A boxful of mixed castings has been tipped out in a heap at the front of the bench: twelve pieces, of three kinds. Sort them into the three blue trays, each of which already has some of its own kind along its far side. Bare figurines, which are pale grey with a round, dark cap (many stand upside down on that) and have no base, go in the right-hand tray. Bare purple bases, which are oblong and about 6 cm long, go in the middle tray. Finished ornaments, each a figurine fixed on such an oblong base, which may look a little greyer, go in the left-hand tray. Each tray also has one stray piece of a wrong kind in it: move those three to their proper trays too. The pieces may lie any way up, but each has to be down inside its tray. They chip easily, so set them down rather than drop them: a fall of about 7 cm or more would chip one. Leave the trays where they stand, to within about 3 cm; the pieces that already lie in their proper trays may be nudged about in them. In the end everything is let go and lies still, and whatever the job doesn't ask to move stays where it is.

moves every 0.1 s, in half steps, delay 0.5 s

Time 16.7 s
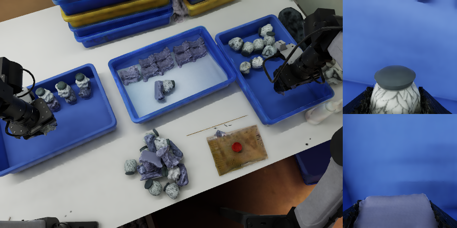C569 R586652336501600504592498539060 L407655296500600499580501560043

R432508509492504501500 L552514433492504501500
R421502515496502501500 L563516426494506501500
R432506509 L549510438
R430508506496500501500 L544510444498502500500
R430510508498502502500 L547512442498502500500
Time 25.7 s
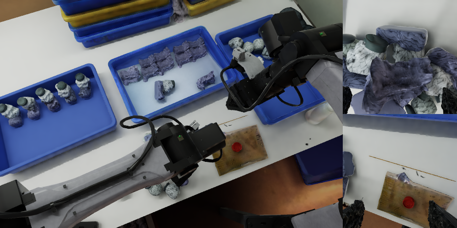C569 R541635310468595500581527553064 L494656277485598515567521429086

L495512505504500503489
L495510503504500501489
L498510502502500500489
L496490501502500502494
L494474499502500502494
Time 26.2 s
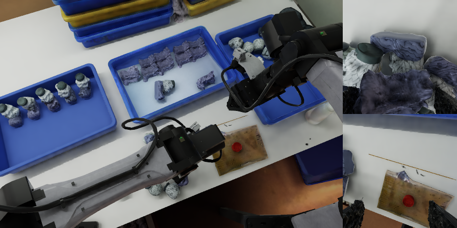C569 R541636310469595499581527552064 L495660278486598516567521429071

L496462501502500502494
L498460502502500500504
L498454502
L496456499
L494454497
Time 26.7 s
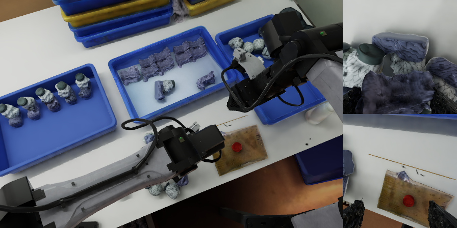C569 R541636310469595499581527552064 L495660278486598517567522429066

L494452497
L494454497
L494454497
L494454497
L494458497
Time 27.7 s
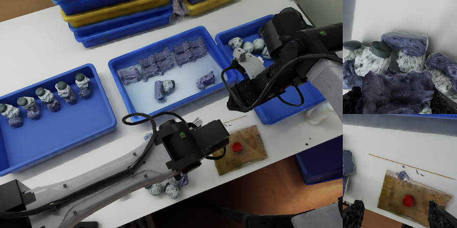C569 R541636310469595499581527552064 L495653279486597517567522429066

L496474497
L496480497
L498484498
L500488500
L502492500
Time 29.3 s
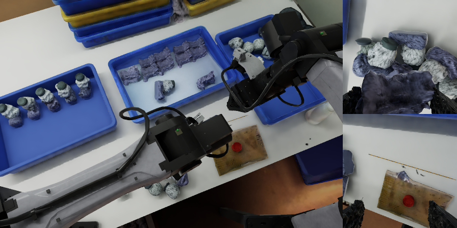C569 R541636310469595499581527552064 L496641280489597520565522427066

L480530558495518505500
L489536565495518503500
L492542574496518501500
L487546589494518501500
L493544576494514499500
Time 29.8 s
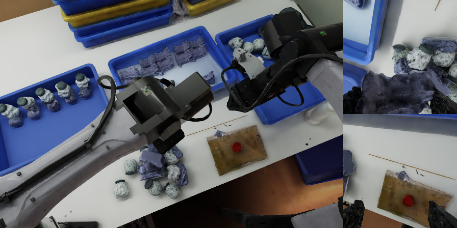C569 R541636310469595499581527552064 L487635294489597521562523425066

L498544574494516497500
L500544575494518497500
L494544586497520495500
L498544574495516495500
L499562566495516495500
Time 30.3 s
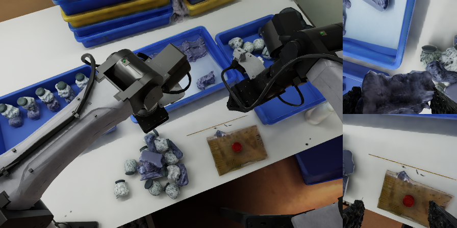C569 R541636310469595499581527552064 L478636307486597521556525421066

L505578563493518493500
L504592569493520493500
L506584557493514493500
L512598540493514493500
L523610523493516491500
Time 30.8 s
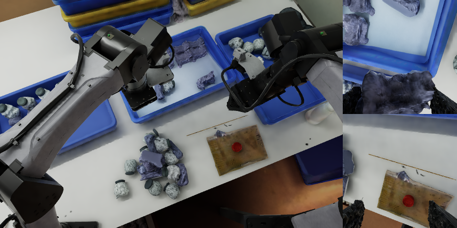C569 R541636310469595499581527552064 L472638321486596523550527418066

L524630516493518491500
L525612512493514491500
L524606518497510490500
L524608519499508490500
L520612513495506491500
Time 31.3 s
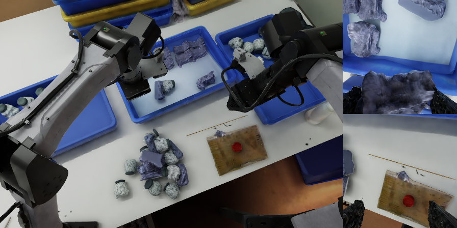C569 R541636310469595499581527552064 L469648329487596523543526414066

L517606508493504491500
L517584508495502491500
L516566504495502491500
L516556502493502491518
L514552500493502493518
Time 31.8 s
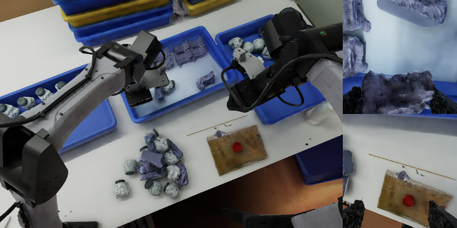C569 R541636310469595499581527552064 L470661330488597523538526411066

L513554496491502493512
L511554495491502493500
L510522489491498491500
L508480487492494487500
L515416492497490481494
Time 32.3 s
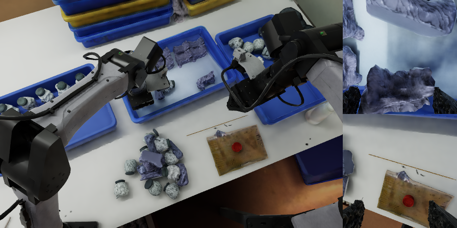C569 R541636310469595499581527552064 L470665331489596525538527411082

L527370492500486474494
L552374505502484472489
L563400509504484474489
L564434505499486480492
L559470498494488485500
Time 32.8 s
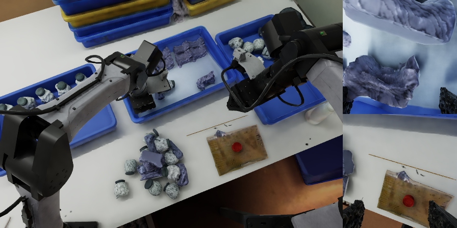C569 R541636310469595499581527552064 L471669331493598520539522411081

L548498489489492492500
L538510487489492494500
L532504490493492495500
L531496496495494493500
L533492499497494493500
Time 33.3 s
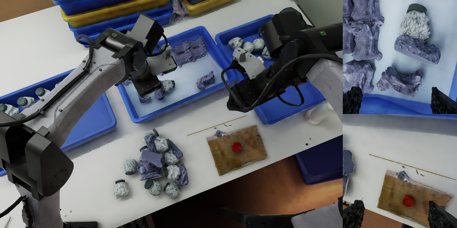C569 R541636310469595499581527552064 L481651337507596527549520415067

L533494497497496493500
L531496494497496495500
L529498494497496495500
L527496496497496495500
L521494493497496495500
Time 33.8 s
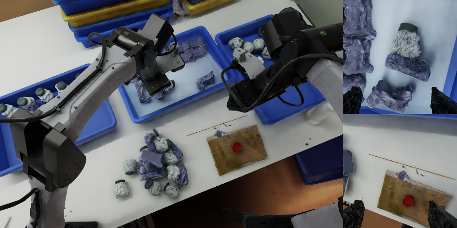C569 R541636310469595499581527552064 L486654338508597524552516416067

L518492490
L516492490
L514492490
L514492490
L514492490
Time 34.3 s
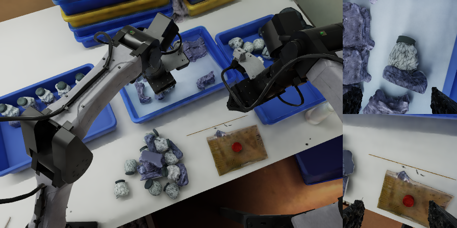C569 R541636310469595499581527552064 L489655339510597523554515417067

L513494492
L507496493
L501500496
hold
hold
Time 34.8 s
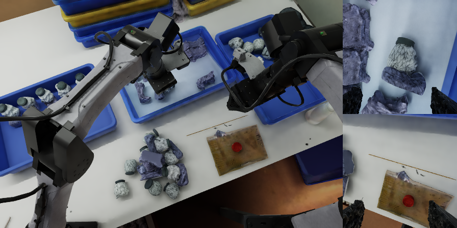C569 R541636310469595499581527552064 L490654338510597523555514417067

hold
hold
L503526510497504504500
L506550517493508509500
L509576521491510509500
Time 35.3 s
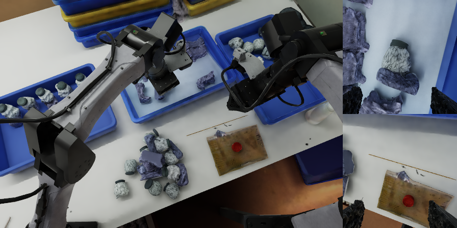C569 R541636310469595499581527552064 L491654337511597522555513417067

L506590517490512511500
L499564506493510509500
L501542506497508504500
L505524511502506500500
L506526513504506499500
L506540513504506499500
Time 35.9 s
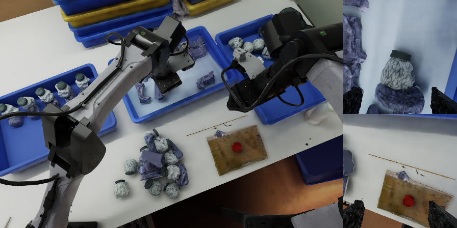C569 R541636310469595499581527552064 L493665340508598518553511416067

L507536511502504500494
L503530507498504502494
L503518507498504502489
L503504507500504500489
L500504502500504502489
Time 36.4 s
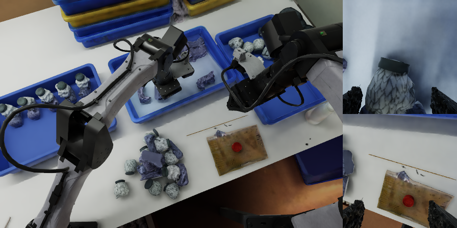C569 R541636310469595499581527552064 L493672340506599515551510415067

L496504497500504502489
L496504499500504502489
L496502499500504502489
L496478499502502500489
L496454499506502499494
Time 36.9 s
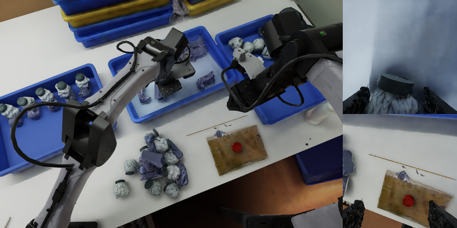C569 R541636310469595499581527552064 L494675342506599515551510415050

R480502487499506496528 L498426500509502495494
R459504476497514493527 L498396500513500494494
R463504477499514494515 L498396500513500494504
R452508465497520490500 L497368504520500491500
R451504461498528486500 L499346508524502487500
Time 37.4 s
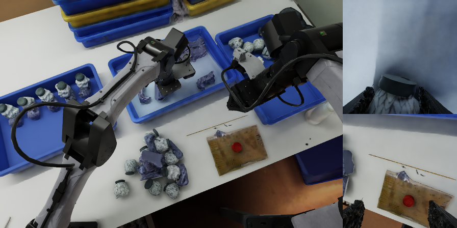C569 R541636310469595499581527552064 L494675342506599515550510414044

R441500457500532484500 L497334508526502486500
R458492468504526488500 L497360508522502487500
R462492470506530489500 L472380498513502492500
R460494468504534486500 L443402486504502499500
R447498460504536484500 L422408477500502502500
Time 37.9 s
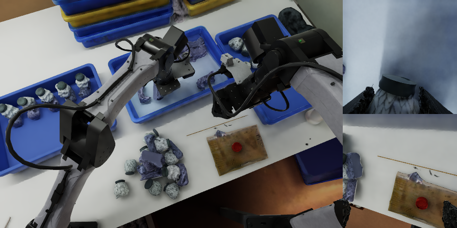C569 R533638306471596497584527547091 L493670340506599514549510413044

R436498453502536484500 L409416471500502500500
R437500459503538482500 L404428464500504500500
R440500467503542482500 L409440461500506500500
R460500484504534486500 L442448480505506497500
R462506481502534484500 L446454482509506495500
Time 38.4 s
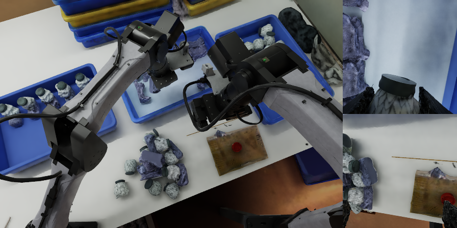C569 R519639298478597497592522533091 L488656340508598518548512413044

R459508474501534482500 L440458479509506493500
R446508470501536480500 L423456471509506493500
R462508470499528482500 L443448490515504492500
R470508469499530480500 L444446494518504490500
R476506470499530480500 L450454493517504492500
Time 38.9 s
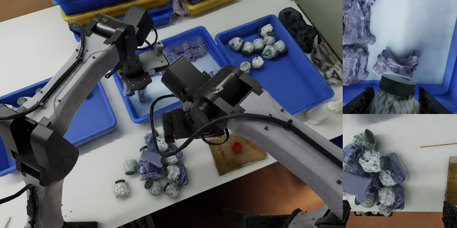C569 R506639289482598499597518519091 L472652334504599511546508412044

R474506472499530480500 L448460485513506494500
R476508468499524480500 L449460489513504494500
R489508474499520480500 L460460494515504494500
R499506482501518480500 L471462494515504494500
R504504484503516482500 L478462495513504494500
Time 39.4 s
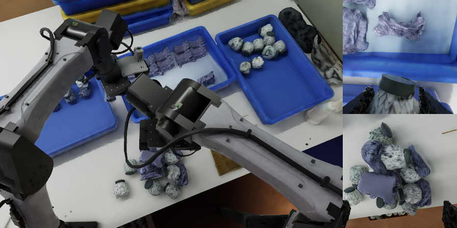C569 R494641284487599500599513501091 L458651328504600509544506411044

R506504485503514482500 L480462495513502494500
R506506485503512482500 L480464497513502494500
R506506489502510484500 L480464495513500494500
R506506489502508484500 L482464495513500494500
R508506489502508484500 L482464495513500496500
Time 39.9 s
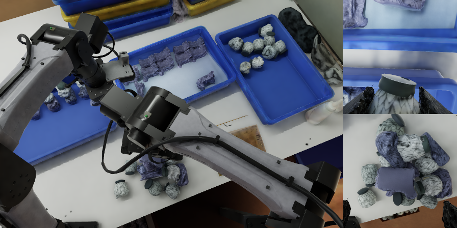C569 R486642280491600498599509490091 L450651325504600508543505410044

R510506489502506484500 L486464496513502496500
R513506492502504484500 L490464499513500496500
R517506494502502484500 L494466499513500496500
R519504497504502484500 L496466499513500494500
R521504495504502486500 L498466500513500494500
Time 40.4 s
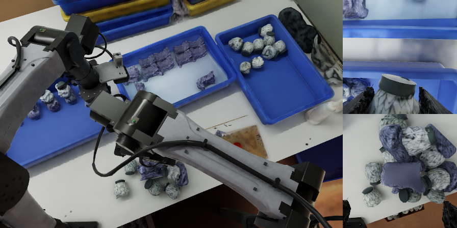C569 R483642278493600498599507485091 L446650324505600508542505410044

R521504495504500486500 L498464502513498494500
R519504495504500486500 L497466504513498496500
R519504497504500488500 L500478502508500497500
R512504498503500492500 L500494500
R508502501 L500506500
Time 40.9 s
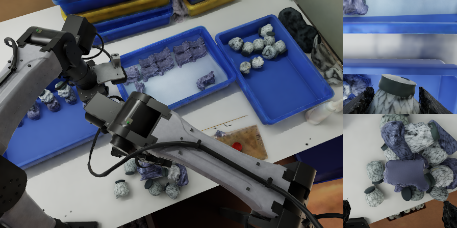C569 R482642277494600497598506483091 L445650324505600508541505409044

R504502501 L500506500
L500504502
L500504502
L500504502
L500504502
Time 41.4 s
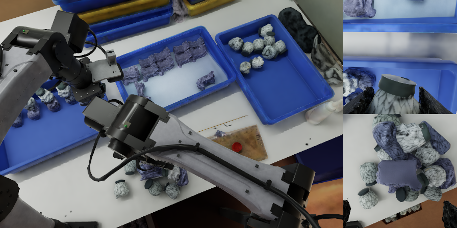C569 R484642277499600499599501483091 L445645323507599513542509410044

L500504502
L500504502
L500504502
L500504502
L502504502
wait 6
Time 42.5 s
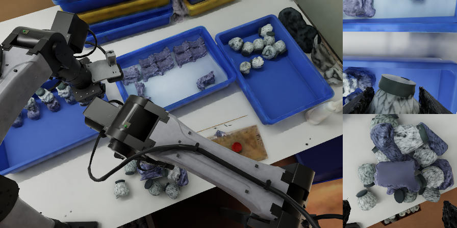C569 R485642277500600500599500483091 L445645324507599513542509410044

hold
hold
R498526498498506500500 L477496489502496500500
R498552498498510500500 L453494475502492500500
R494564497500510502500 L429494460500488500500
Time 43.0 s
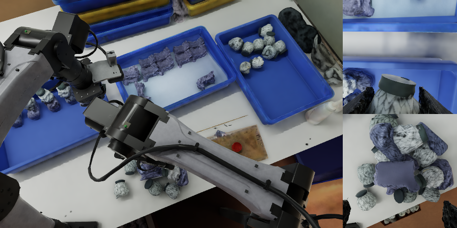C569 R485643277500600499599500483091 L445646324507599513542509410044

R483554504503510508500 L416486448502488500500
R475540509506508513500 L417474446506488499500
R475520509506506515500 L444474456506494499500
R487516504505504511500 L446480456506496499500
R496514499501502506500 L444486454504496499500
R503514496 L431490444502492498500
R508508497 L444486454504494499500
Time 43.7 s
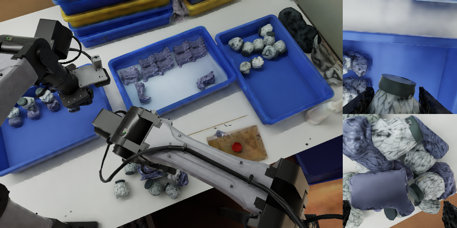C569 R486656275505600497598495479091 L432647318505599511550507414044

R507508497 L446484454504496501500
R504510499 L446486450502496498500
R495512503 L435490442502494498500
R493506505503502507500 L446490450
R493500505503502507494 L451490447502496500500
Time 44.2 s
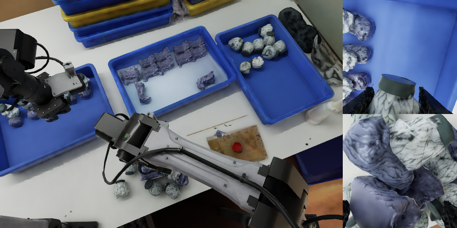C569 R484662276501600499597499478091 L418646312504599513556509418044

R493498505503502507494 L449490444500496498500
R491498505501502506489 L440492437498494498500
R491496505501502506489 L451492445
R493494503501502504489 L458494442496498497500
R498494502500502502489 L459496436496498497500
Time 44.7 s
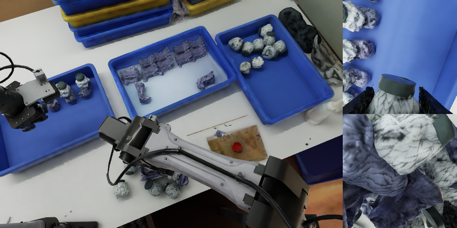C569 R486664275503600498597497478089 L405644306503599515562510422044

R500494500500502502489 L450498428497496495500
R500494500500500500489 L461496436496496497500
R502494500500500500489 L473520446496498497500
R502494500500500500489 L483542451497498495500
R502494500500500500491 L476560452499494496500
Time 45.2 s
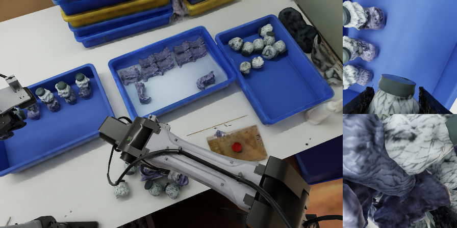C569 R485665276501600499597499477072 L392644300501599517566512426044

R502494502502500500489 L478570469502492498500
R500494502502500500489 L490576488504492501500
R500494502502500500489 L502584500504492503500
R499494504502500500489 L504562503504494503500
R499470504502500500489 L502566502504494501500
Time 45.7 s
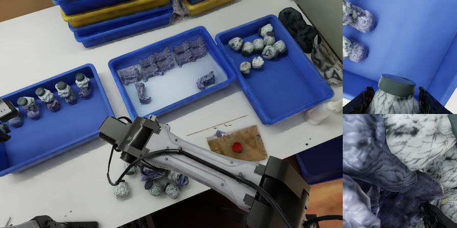C569 R485665275501600498597499477051 L381650290502599514572508431044

R499446504502498500489 L501570504504494501500
R497416504504498503504 L504570499
R497400504504496503500 L507560497
R502418500 L504536499
R513418508504492499500 L504520499
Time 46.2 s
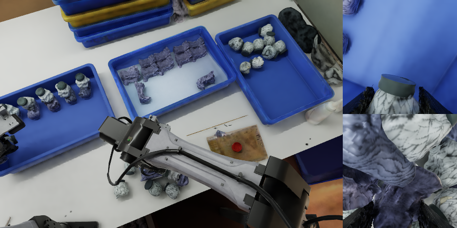C569 R485665275501600498597498477044 L378662288501599515575509434044

R522418515507486495500 L509514495
R523408521508482497500 L514512490
R534430547510480497500 L516512486496498497516
R549464568509480493500 L514510488496498497516
R557488583509480491500 L507504493498498498511
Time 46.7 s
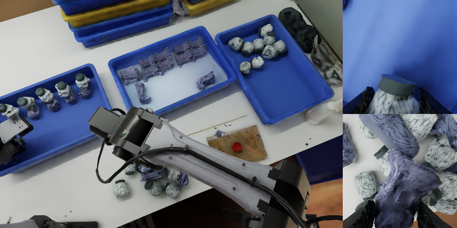C569 R483652276498600499597501477043 L378671289500599516575511435044

R541490566509482495500
R531492567510478497500
R528494571512476500500
R531496583514474502500
R524496574512480502500
